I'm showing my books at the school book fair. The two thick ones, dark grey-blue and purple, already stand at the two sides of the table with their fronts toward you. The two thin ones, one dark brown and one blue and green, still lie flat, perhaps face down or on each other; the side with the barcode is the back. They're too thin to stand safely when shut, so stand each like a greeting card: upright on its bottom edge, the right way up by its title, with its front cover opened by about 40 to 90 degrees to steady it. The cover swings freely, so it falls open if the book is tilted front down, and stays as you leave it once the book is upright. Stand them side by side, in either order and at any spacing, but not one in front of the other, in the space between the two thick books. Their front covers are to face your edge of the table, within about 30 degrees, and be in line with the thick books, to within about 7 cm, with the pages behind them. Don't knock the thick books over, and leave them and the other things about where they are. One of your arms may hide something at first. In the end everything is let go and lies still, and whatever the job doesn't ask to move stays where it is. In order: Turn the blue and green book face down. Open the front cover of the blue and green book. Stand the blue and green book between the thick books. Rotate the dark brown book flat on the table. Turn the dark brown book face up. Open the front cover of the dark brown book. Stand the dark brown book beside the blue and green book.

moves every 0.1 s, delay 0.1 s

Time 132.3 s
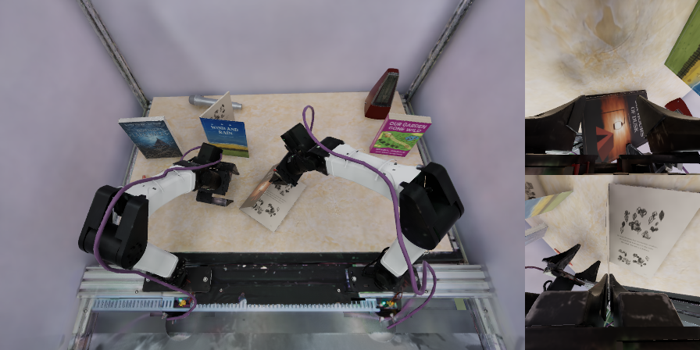C561 R501687350457586527569551449002 L466705353514593535521463591090

R521520482491500489498 L493485506506499500500
R521520482491500489498 L494486506505499499500
R521520482491500489498 L494486506505499499500
R521520482491500489498 L495486507505499499500
R521520482491500489498 L495486507506499500500
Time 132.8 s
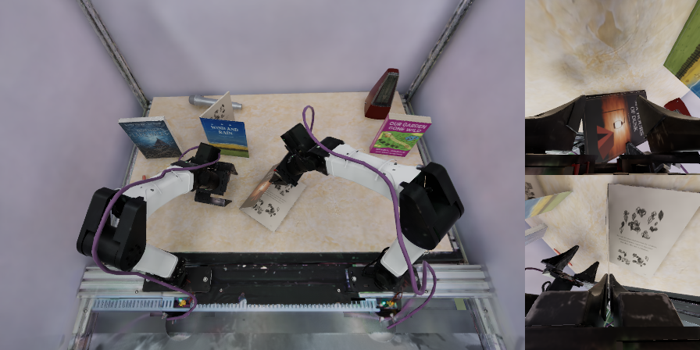C561 R501687350458586527570550449002 L465704353514593535521463591090

R521520482491500489498 L496487506506499500500
R521520483491500489498 L497491505504499500500
R521520483491500489498 L497497503
R521519483491500489498 L497502502
R521520483491500489498 L498502501
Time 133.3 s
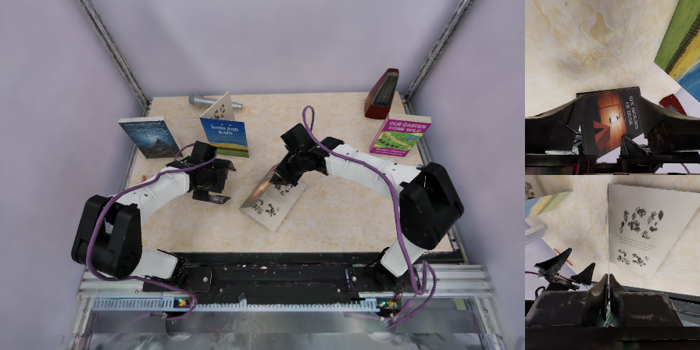C561 R501687350458586527570550449002 L465700354515591539520458589090

R521520483491500489498 L499502501
R521520482491500489498 L500502501
R521519482491500489498
R521519483491500489498
R521520483491500489498
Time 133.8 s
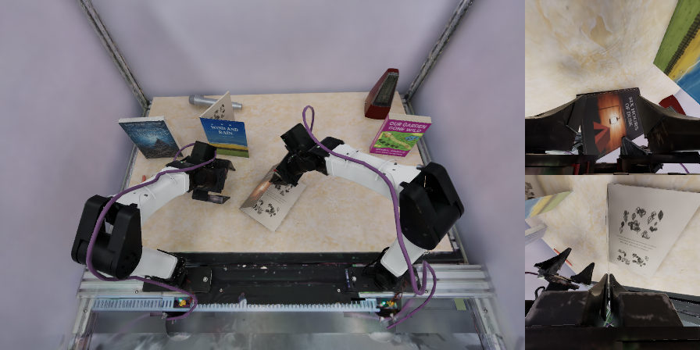C561 R502687350458586527570550449002 L464700354514591540520458589090

R520519483491500489498
R520519483491500489498
R520519483492500490498
R520519483492500490498
R520519483492500490498
R520519483492500490498
R510509491492500490498
R499499499492500490498
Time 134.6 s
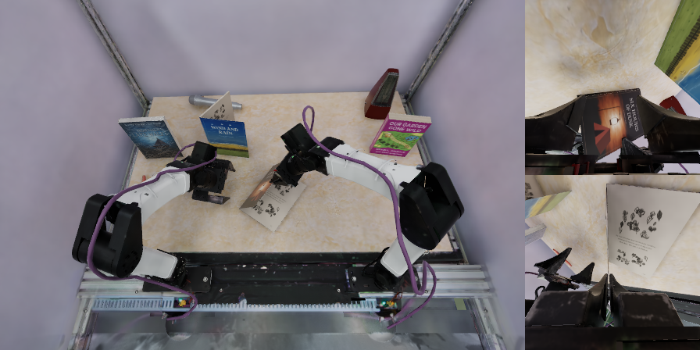C561 R502687350458587527570550448002 L464701354514591539520459589090

R494488496498495492498
R491479492505490496498
R495474485512486501498
R495467483517481505498
R499463484520478507498
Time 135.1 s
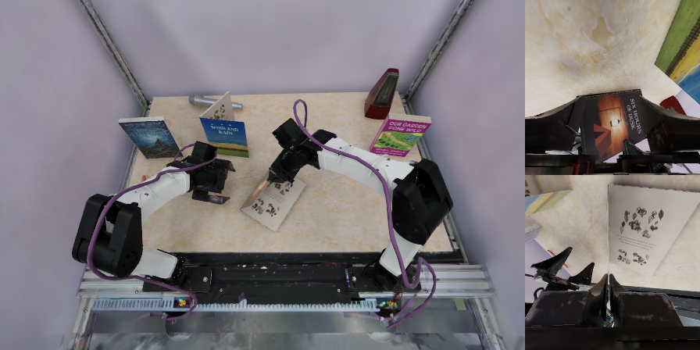C561 R500684349463589526577545454002 L464701354514591539520459589090

R500460490522478511498
R498456501525478514498
R496453509527478517498
R496450518528477520498
R497448523528477522498
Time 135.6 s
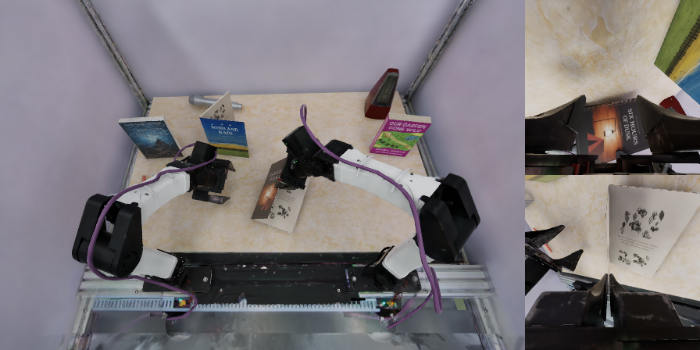C561 R506681344457585531584550480002 L464701354514591539520459589090

R498447529529476523498
R498447531530475523498
R498448534532473524498
R498449536533472524498
R499450540534471524498
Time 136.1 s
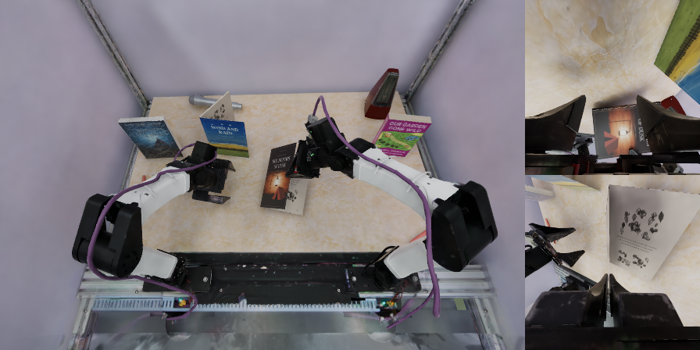C561 R514678354443574536580560505002 L464701354514591539520459589090

R499450544535471523498
R497455547535471523498
R496460548534471521498
R491456538531474520498
R489450542534474520498
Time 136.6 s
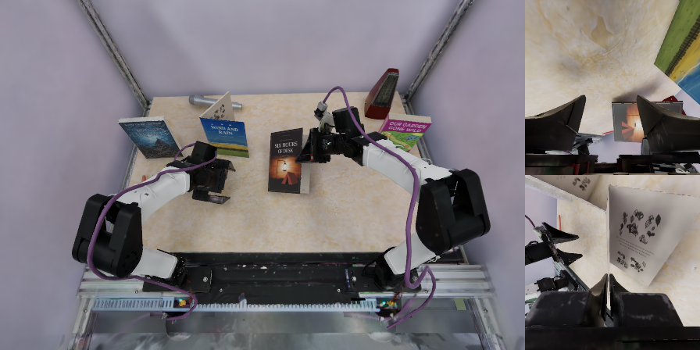C561 R521681369428560534569566529002 L464701354514591539520459589090

R490446545536475520498
R490447543534476519498
R492453545534476519498
R494456545534476518498
R493456542533477518498
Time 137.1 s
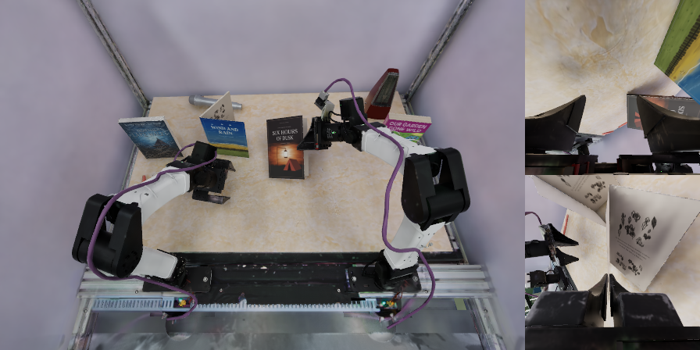C561 R522681381418549531558566548002 L464701354514591539520459589090

R493457541533477518498
R493457536532478517498
R493458535532479516498
R494458529530481514498
R496460523528482513498
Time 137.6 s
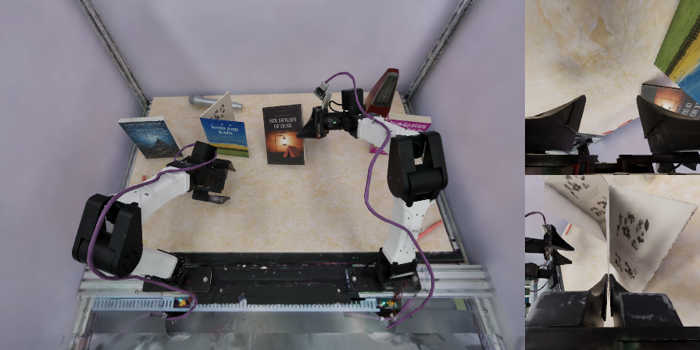C561 R522683396410535525542562566002 L464701354514591539520459589090

R497461519527484512498
R498463516526485512498
R498464514525486511498
R498464514524486510498
R498465515524487510498
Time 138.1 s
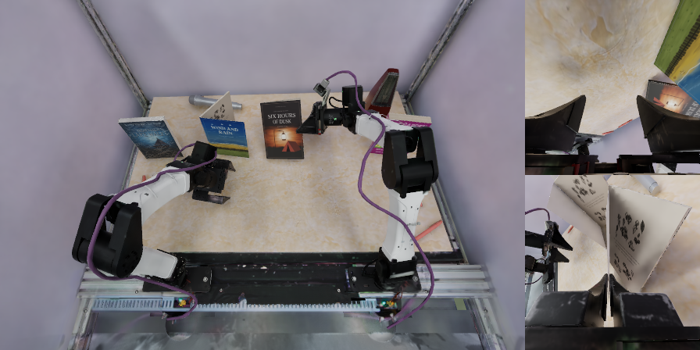C561 R522683401406528520533558574002 L464701354514591539520459589090

R499466514523488509498
R500467511521488509498
R500467509520490508498
R500466507519491507498
R500466504518492507498
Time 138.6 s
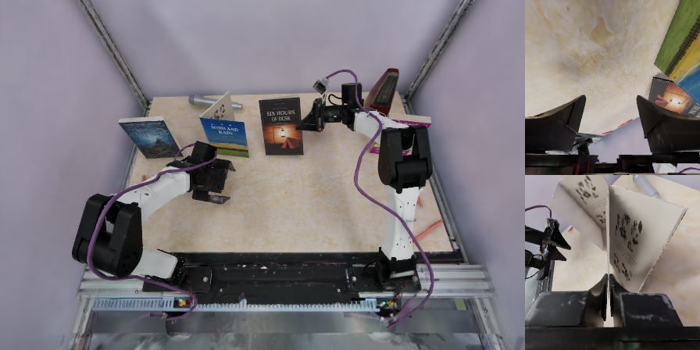C561 R521683404404524517528555579002 L464701354514591539520459589090

R500466504517492507498
R500467504517493507498
R500467505517493507498
R500468504516493507498
R499470501513493506498
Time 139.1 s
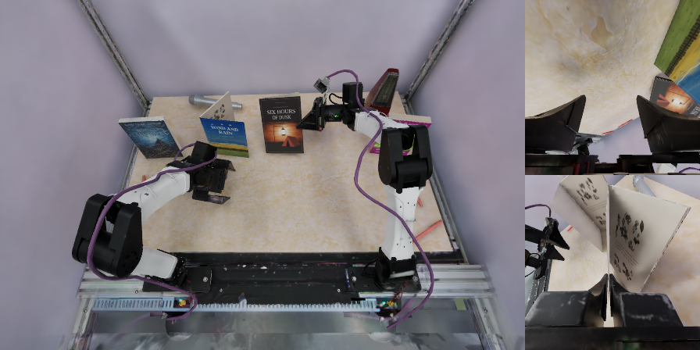C561 R522682405404522518527549583002 L464701354514591539520459589090

R497474498510493505498
R496481495506494504498
R497487494503495503498
R498492495501497502498
R499494496
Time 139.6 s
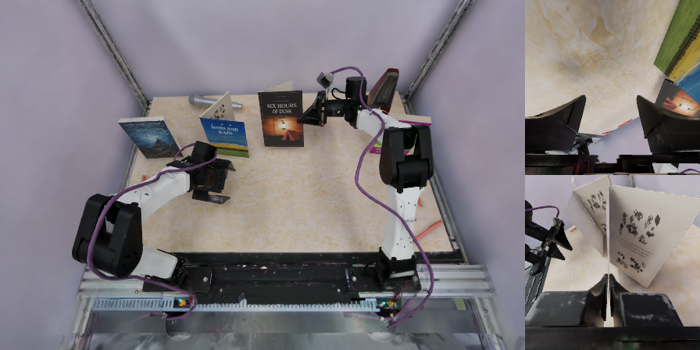C561 R522676406402516514520543588002 L464701354514591539520459589090

R500495498
R501497499
R501497499
R500497499
R500497499
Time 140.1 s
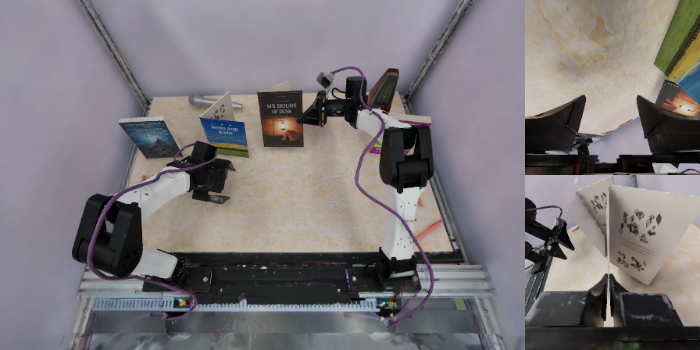C561 R522675405402515513519542589002 L464701354514591539520459589090

hold
hold
R500503500
R500505500497501499498
R500505500
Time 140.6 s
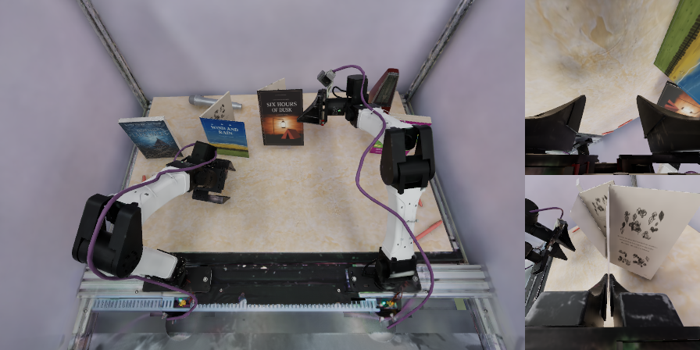C561 R522674405402515514519541589002 L464701354514591539520459589090

R501504500
R501504500
R503507493502501501498
R504509486508501502498
R505515479513501503498
R504519478515501504498
R502522481516501503498
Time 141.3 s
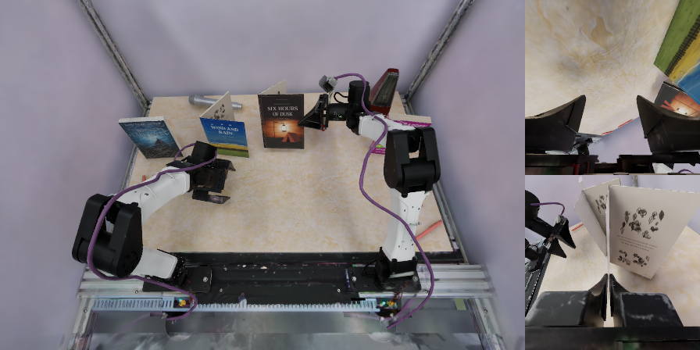C561 R523676400402512515518533592002 L464701354514591539520459589090

R501522485515500502498
R500518490511501501498
R499517492509501500498
R499517492508501499498
R499518493507501498498
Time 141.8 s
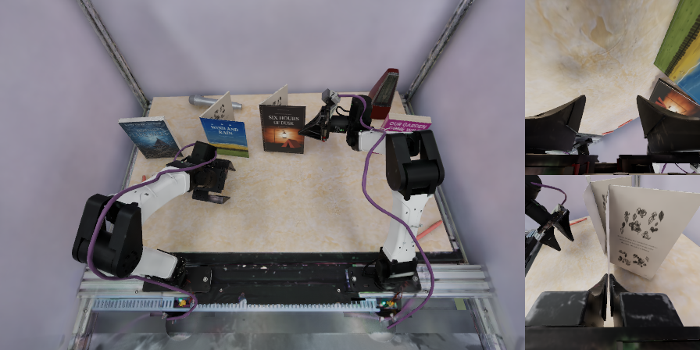C561 R523680395402507516517520596002 L464701354514591539520459589090

R500516495506502498498
R499517495505502498498
R498518495505502498498
R498519494506502498498
R497519494506502498498
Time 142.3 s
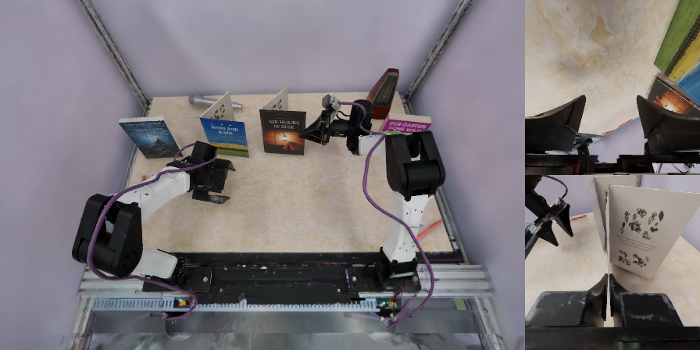C561 R523682393402507516517514598002 L464701354514591539520459589090

R497517496504502498498
R497515498502503498498
R498514499500503499498
R498513499500503499498
R497513498
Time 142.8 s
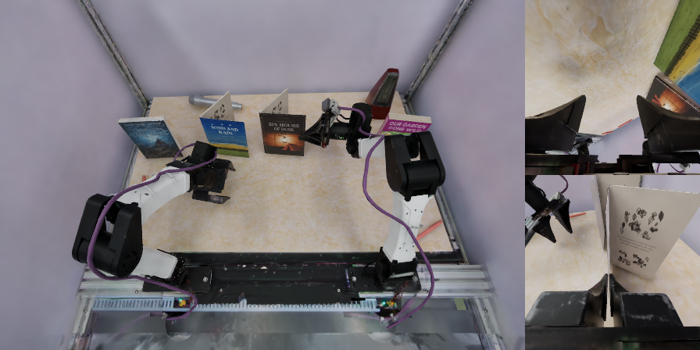C561 R523683392402507516517510598002 L464701354514591539520459589090

R497512499
R498512499
R499510500
R500509500
R501509500497501499498
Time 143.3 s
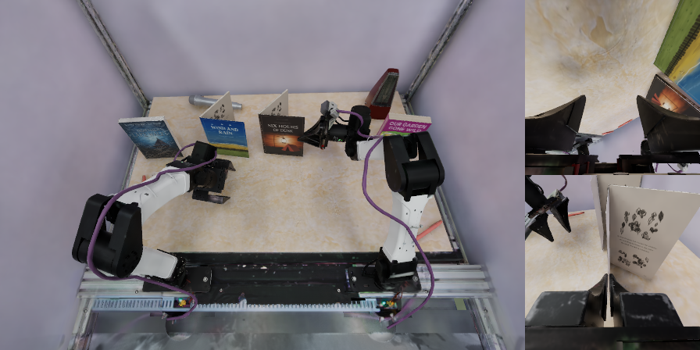C561 R522684391402507517518507598002 L464701354514591539520459589090

R501508500497501499498
R501508500497501499498
R501508500497501499498
R501508500497501499498
R501508500497501499498
R501507500497501499498
R501507500497501499498
R502507498499501500498
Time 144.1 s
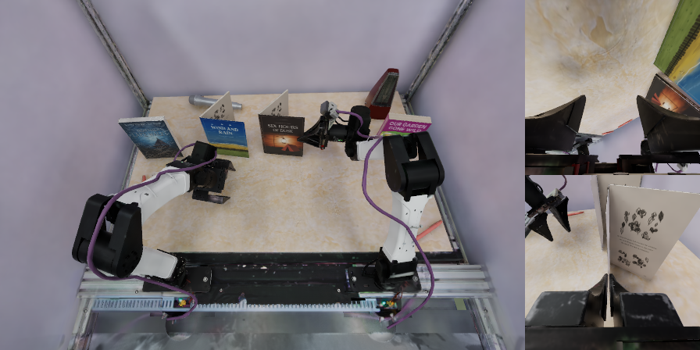C561 R522684391402507517518507598002 L464701354514591539520459589090

R504507497501501502498
R505507495502501503498
R506507495503501503498
R505505497502500503514
R503503498501500502507
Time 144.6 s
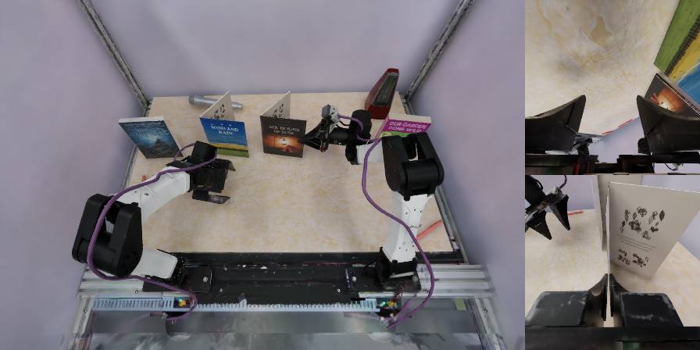C561 R523685390402505519519504598002 L464701354514591539520459589090

R502501499500499502505
R501489499505497502500
R501483501507497502500
R500482500508496502500
R499483500508496502500
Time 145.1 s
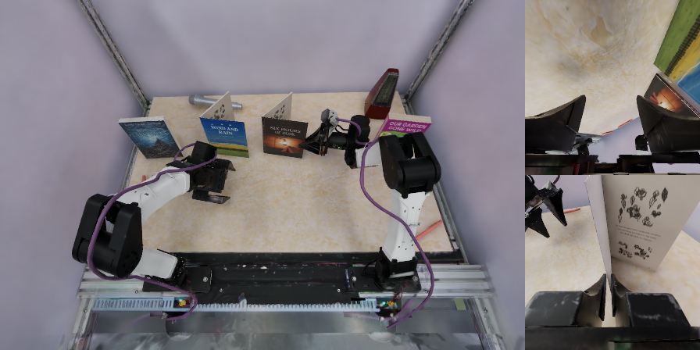C561 R524690390403507521522510597007 L464701354514591539520459589090

R499483500508496502518
R500485501507497502518
R500488501505498501513
R500490502504499501500
R499493502
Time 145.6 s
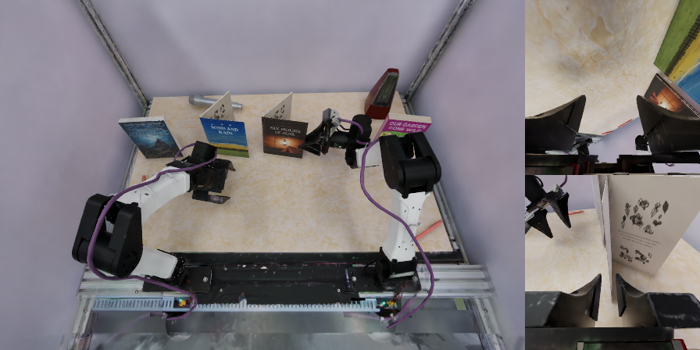C561 R524688389402504518518506598024 L464701354514591539520459589090

R499494503
R500496502
R501497501500501500518
R503497500499501500518
R508496499499501500516
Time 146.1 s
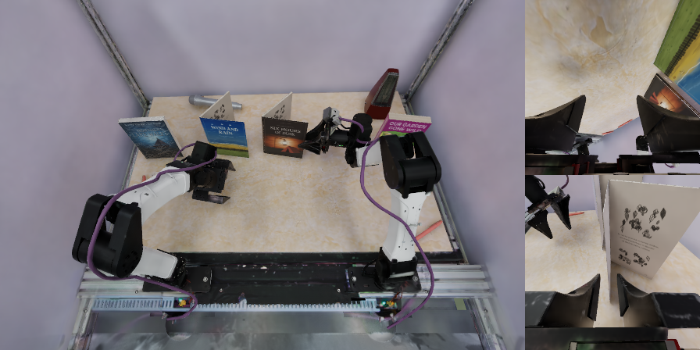C561 R524686390402503518518504598041 L464701354514591539520459589090

R513494498
R521492495
R525493493
R527496490
R526501487496499499500
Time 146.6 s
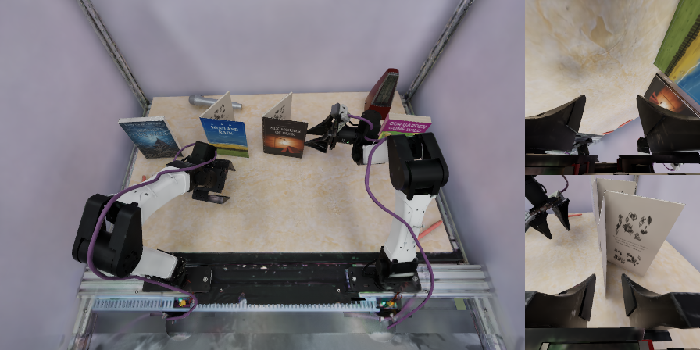C561 R531681391402502520520500598044 L464701354514591539520459589090

R520503477494498499504
R516502469494498499504
R510500460495498499521
R507500458496498500519
R503502460496499500514
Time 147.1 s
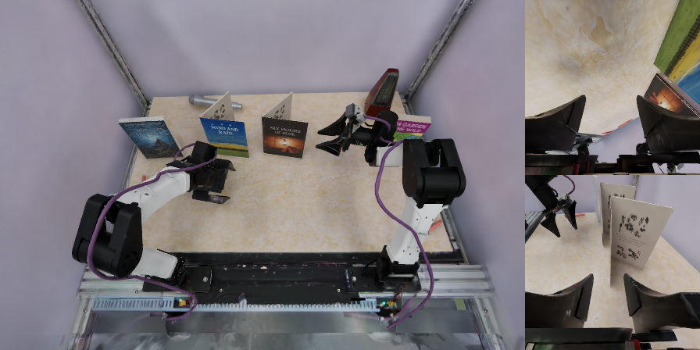C561 R538677383402503520520500598065 L464701354514591539520459589090

R502507470495499500500
R501507476496500500523
R501506480497500500523
R501507479496500500517
R501506481497500500500
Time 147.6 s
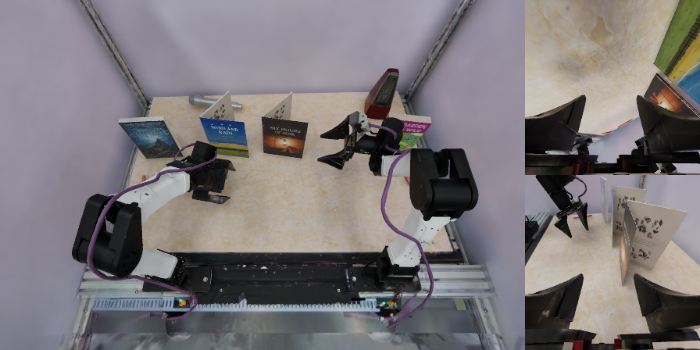C561 R539675374402503519519502598089 L464701354514591539520459589090

R501506483497500500500
R501507484497500500500
R500508484496500500500
R500507484496500500500
R500507486496500500500
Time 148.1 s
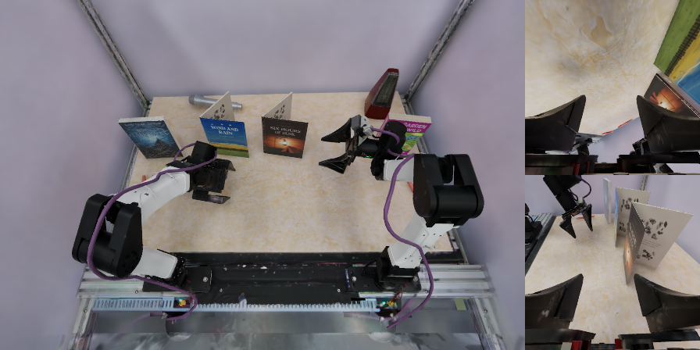C561 R539674371402503519519501598089 L464701354514591539520459589090

R500508489496500500500
R501511491496500500500
R501513492495500500500
R501513492495500500500
R500510494496500500500
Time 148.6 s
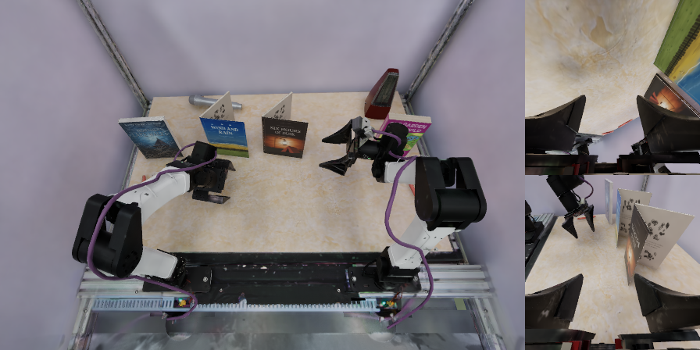C561 R539674369402503518518502598089 L464701354514591539520459589090

R500507496
R500505498
R500504499
R500502500
hold
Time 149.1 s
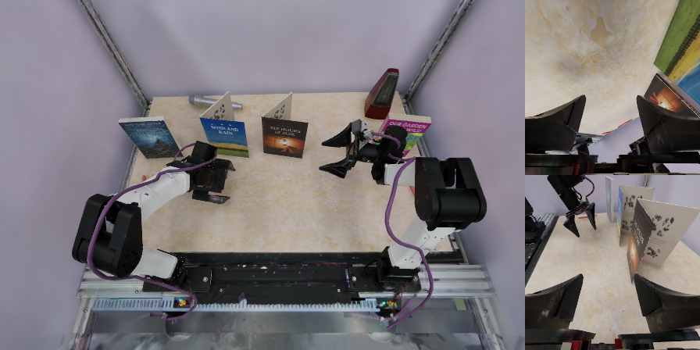C561 R539676368402503518518503598089 L464701354514591539520459589090

hold
hold
hold
hold
hold
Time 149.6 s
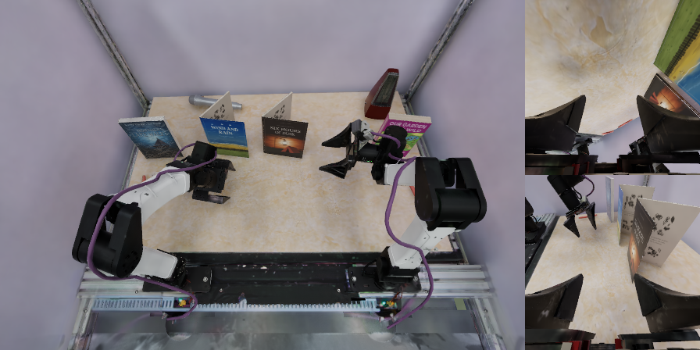C561 R539676368402503518518504598089 L464701354514591539520459589090

hold
hold
hold
hold
hold
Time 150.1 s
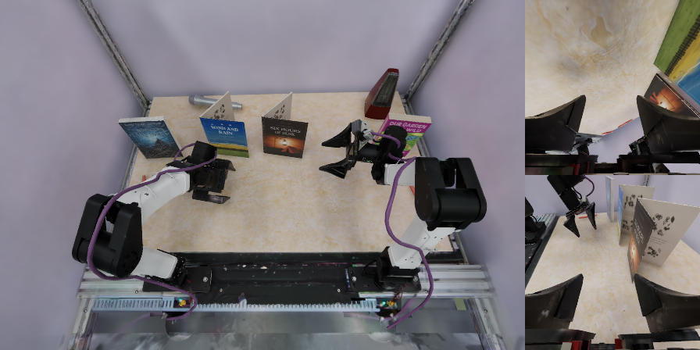C561 R539676368402503518518504598089 L464701354514591539520459589090

hold
hold
hold
hold
hold
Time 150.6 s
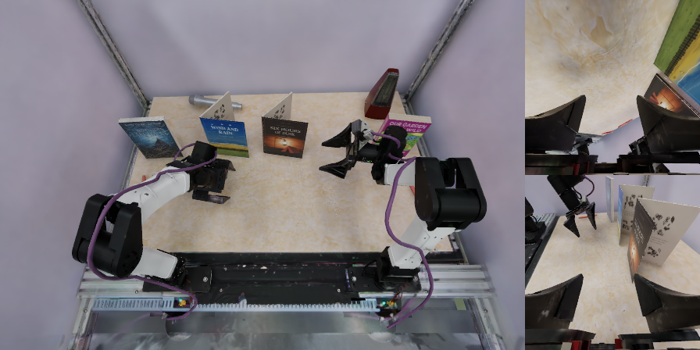C561 R539676368402503518518504598089 L464701354514591539520459589090

done
